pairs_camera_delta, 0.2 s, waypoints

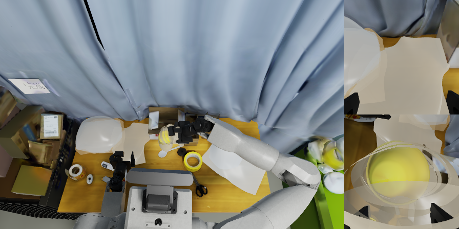R 15 106 1172, -60 29 75, -12 -96 27, 61. L -271 222 1319, 3 -62 79, 100 3 -2, 89. Camera 1398, 1 -50 -87

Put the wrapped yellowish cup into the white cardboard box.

R: position x=+14 y=-20 z=-10 rotation rx=-1.5 ry=+2.3 rz=+5.5 grip=-41 | L: position x=+0 y=+0 z=+0
